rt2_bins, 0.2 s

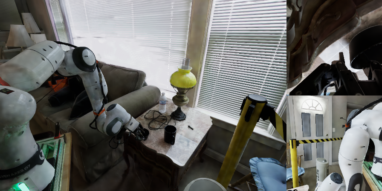R 553 218 33, 57 -7 -82, 42 88 21, 33. Camera 263 -466 733, 34 83 -45, 92 -39 -1

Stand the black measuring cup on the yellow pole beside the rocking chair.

0 128 128 128 128 128 128 161
